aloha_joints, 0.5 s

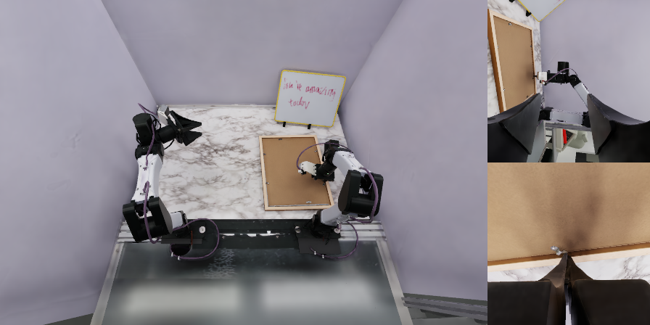R joints -10 86 50 -52 -3 -92, 236 -371 38, 3 5 -100, 99 -13 3, 0. L joints 14 71 58 -1 66 -73, 328 214 326, 61 -78 -12, 2 -13 99, 59. Camera -187 38 959, 49 -1 -87, 0 -100 1
[0.241, 1.247, 1.011, -0.012, 1.145, -1.278, 0.68, -0.167, 1.508, 0.878, -0.915, -0.052, -1.612, 0.00]

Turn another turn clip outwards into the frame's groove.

[0.241, 1.247, 1.011, -0.012, 1.145, -1.278, 0.69, -0.164, 1.533, 0.832, -0.873, -0.048, -1.609, 0.00]
